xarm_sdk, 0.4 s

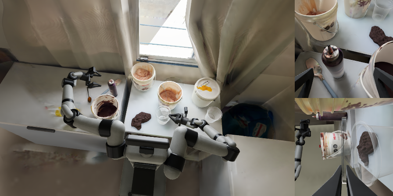R 328 -149 147, 35 92 -21, -8 -19 -98, 6. L 482 391 292, 19 -79 -58, -97 -23 0, 85. Camera -164 -1 1346, 46 3 -89, 11 -99 2
right.set_servo_cartesian([327.7, -148.5, 146.9, -101.9, 0.4, -20.8])
right.set_gripper_position(59)
left.set_servo_cartesian([482.4, 391.3, 292.3, -179.9, -54.6, -76.7])
left.set_gripper_position(800)

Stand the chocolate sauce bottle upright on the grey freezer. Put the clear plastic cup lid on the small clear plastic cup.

right.set_servo_cartesian([329.0, -150.2, 148.6, -101.5, 0.2, -20.7])
right.set_gripper_position(7)
left.set_gripper_position(809)
